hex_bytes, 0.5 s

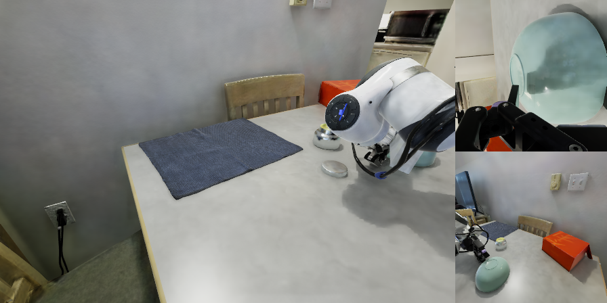R 478 296 551, 77 45 45, -39 90 -21, 88. Camera 343, 0 50 87, 100 1 0

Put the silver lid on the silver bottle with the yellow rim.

7FE8187C97BF7FE807001
